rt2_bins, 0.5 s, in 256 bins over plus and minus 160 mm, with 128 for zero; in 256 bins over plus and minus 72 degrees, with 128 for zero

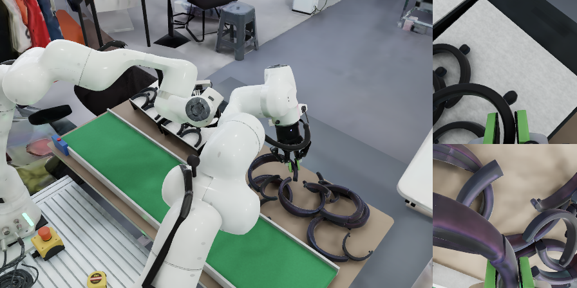R 705 -269 135, -8 -38 -92, 81 -57 17, 15. L 648 108 165, 53 52 -67, 77 -62 13, 13. Camera -104 -720 1051, 52 52 -67, 71 -71 0

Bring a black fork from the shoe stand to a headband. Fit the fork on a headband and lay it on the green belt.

0 98 176 169 149 118 69 255 98 135 185 123 164 80 255
